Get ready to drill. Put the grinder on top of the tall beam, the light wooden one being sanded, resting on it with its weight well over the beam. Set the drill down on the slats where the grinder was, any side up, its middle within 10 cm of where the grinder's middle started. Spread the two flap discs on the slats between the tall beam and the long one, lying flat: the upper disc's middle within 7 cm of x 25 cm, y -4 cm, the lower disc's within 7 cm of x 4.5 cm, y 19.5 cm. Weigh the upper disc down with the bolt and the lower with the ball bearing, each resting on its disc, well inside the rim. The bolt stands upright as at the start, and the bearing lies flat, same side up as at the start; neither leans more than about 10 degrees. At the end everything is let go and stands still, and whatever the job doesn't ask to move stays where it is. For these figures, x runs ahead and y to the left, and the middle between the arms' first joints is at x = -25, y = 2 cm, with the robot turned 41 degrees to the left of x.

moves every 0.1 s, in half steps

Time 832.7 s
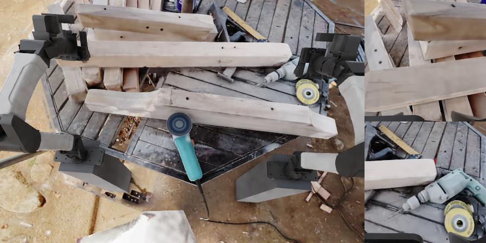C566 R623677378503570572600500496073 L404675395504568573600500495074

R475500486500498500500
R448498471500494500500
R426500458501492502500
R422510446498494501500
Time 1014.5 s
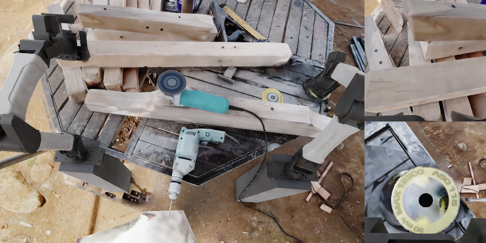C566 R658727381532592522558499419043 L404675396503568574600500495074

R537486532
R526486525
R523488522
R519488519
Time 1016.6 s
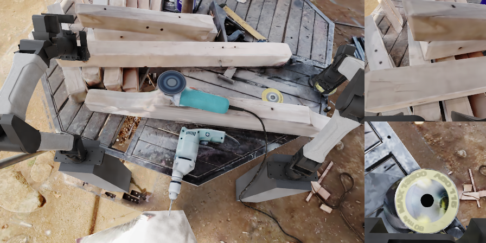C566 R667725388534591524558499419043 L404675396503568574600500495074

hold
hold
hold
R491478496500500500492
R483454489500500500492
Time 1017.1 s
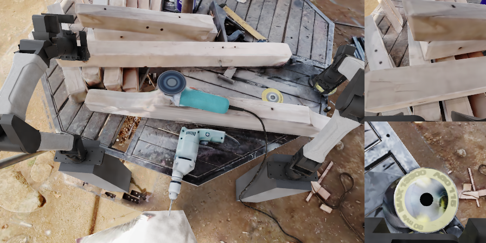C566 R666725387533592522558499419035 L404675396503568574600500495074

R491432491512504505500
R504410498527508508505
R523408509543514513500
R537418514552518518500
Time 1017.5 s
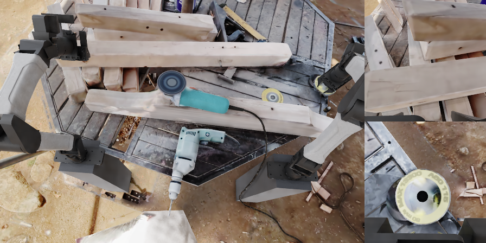C566 R668717385530591528555508417036 L404675396503568574600500495074

R538440516556520520500
R532460522557518522500
R526466527559516523500
R528456535563514521500
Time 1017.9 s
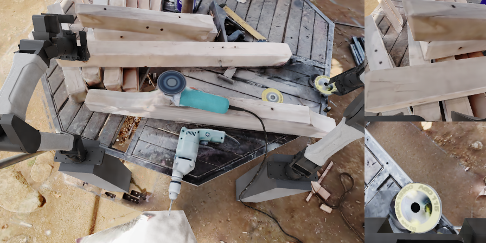C566 R675716384522588543542531415036 L404675396503568574600500495074

R534448539567514519500
R537440541568512518500
R539442540570508517500
R538446539570506517500
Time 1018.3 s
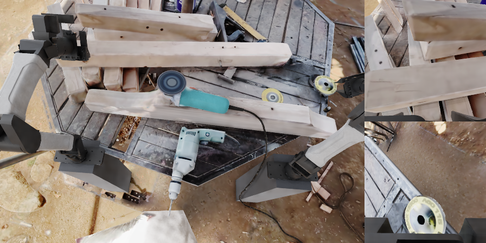C566 R682714386517576563529557423036 L404675396503568574600500495074

R539456536568502518500
R539466536567500519500
R538480534565496520500
R533494528562492524500
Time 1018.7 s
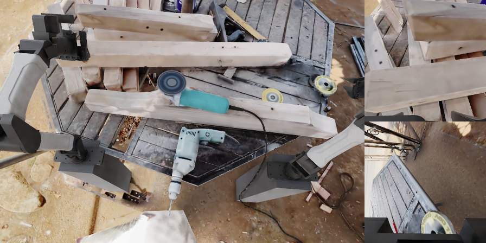C566 R690711389512556582520579443036 L404675396503568574600500495074

R531496524562490524500
R533488524563490521500
R529484521562488519500
R524484519561486518500
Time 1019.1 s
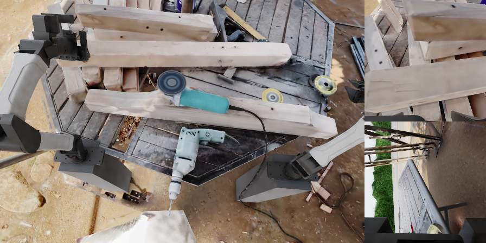C566 R696716392505537593509592462036 L404675396503568574600500495074

R513490520555482514500
R508492523552478509500
R500490525547478503500
R495488521539480497500
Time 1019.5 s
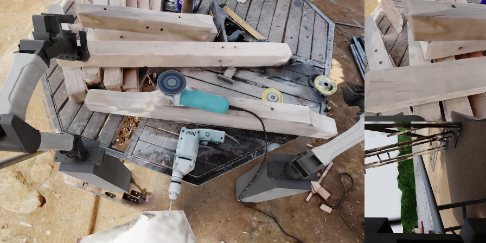C566 R699723395495517598499598483036 L404675396503568574600500495074

R489488513531484495500
R489482508526486493500
R489484506519490492500
R489488506514492493500
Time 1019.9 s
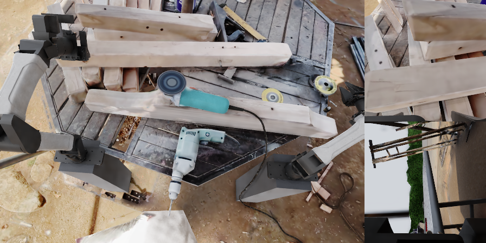C566 R699725396490506599498600493036 L404675396503568574600500495074

R489494506511494494500
R489502506509496495500
R487506505507496496500
R487508505507496496500
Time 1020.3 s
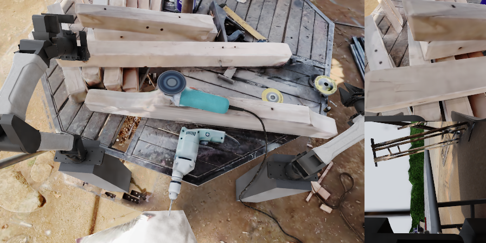C566 R698727396489505599499600495036 L404675396503568574600500495074

R488502507506496495500
R489496506506496495500
R489490506506496495500
R489488506506496495500
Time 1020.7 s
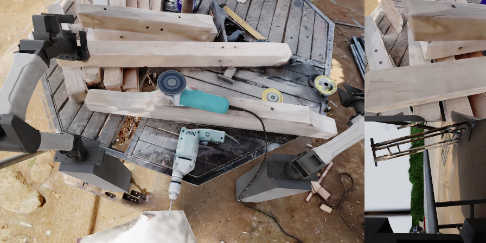C566 R698728396489504599499600496036 L404675396503568574600500495074

R489490506506496495500
R489492506504498495500
R493492504
R493496504
